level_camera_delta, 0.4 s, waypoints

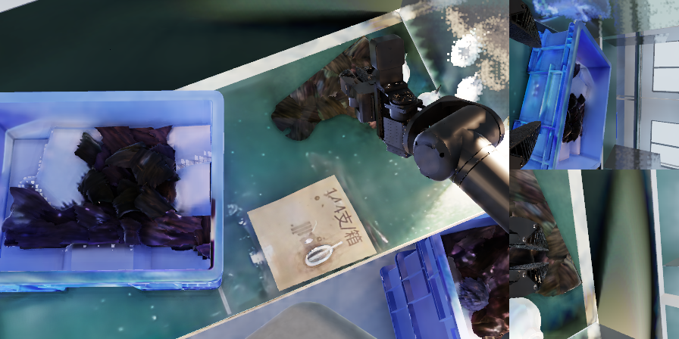R 188 1082 567, -17 67 73, 97 0 23, 15. L -260 911 29, -24 29 93, 96 -3 26, 92. Camera 1101, 0 95 32, 100 0 0

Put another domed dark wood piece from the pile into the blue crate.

R521501454500527500499
